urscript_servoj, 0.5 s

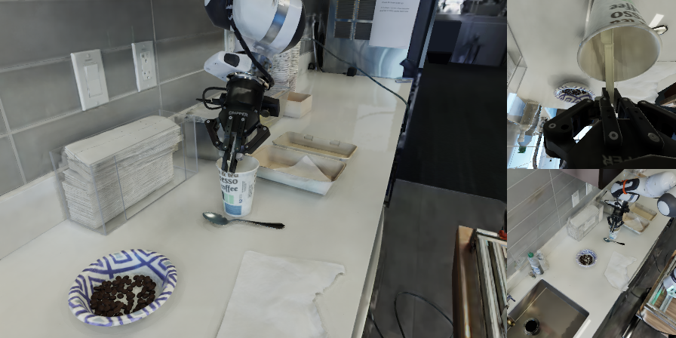R joints -2 27 -19 -110 44 105 -146, 538 -50 135, -11 63 -77, -98 -19 -1, 11. Camera 237 459 435, 39 -80 -46, -89 -45 2
servoj([-0.0338, 0.4744, -0.3395, -1.9144, 0.7648, 1.8361, -2.5558])
rq_move(223)

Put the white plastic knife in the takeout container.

servoj([0.0135, 0.2136, -0.3554, -1.9570, 0.6628, 1.7036, -2.3623])
rq_move(255)
